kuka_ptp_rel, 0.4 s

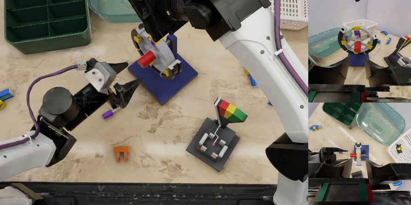R joints 39 114 132 -65 -1 -3, 374 4 291, 51 45 -73, 68 -74 1, 48. L joints -30 83 21 62 16 1, 316 65 157, 69 -72 -1, -72 -69 0, 49. Camera -2 -2 848, 33 1 -94, 1 -100 -1

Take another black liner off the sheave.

R: PTP_REL {A1 -0.10, A2 0.19, A3 0.21, A4 -0.15, A5 -0.07, A6 -0.08}
R: GRIP(48.0)
L: GRIP(50.2)
